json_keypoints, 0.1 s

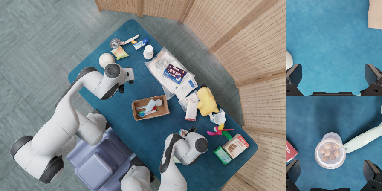R 429 -218 157, 1 0 -100, -97 -24 -1, 85. L 329 318 291, 0 1 -100, -48 -88 0, 85. Camera 317 99 1418, 5 6 -100, 76 -65 0
{"right": {"points": [427.2, -217.8, 277.5, 479.5, -205.2, 158.1, 377.6, -229.9, 156.9]}, "left": {"points": [329.4, 317.0, 410.9, 303.6, 271.8, 290.8, 354.2, 363.5, 291.0]}}

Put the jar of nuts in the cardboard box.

{"right": {"points": [433.0, -216.3, 229.0, 483.9, -203.8, 108.9, 381.8, -228.4, 109.0]}, "left": {"points": [329.5, 316.8, 410.6, 303.7, 271.7, 290.5, 354.3, 363.2, 290.8]}}
